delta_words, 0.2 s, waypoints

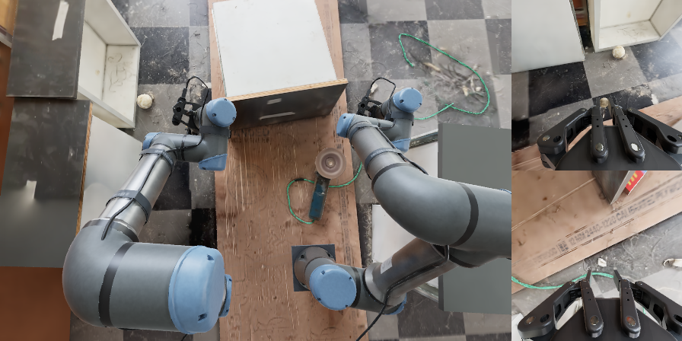R 476 1026 294, 0 100 0, 39 0 92, 46. L -223 912 263, -50 86 12, 23 0 97, 18. Camera 1095, 2 99 11, 100 -2 0

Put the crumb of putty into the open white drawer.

R right 2 down 4 away 2 tipaway 0 open 2 L left 99 down 29 away 89 tipaway 2 cw 2 tipleft 12 close 18
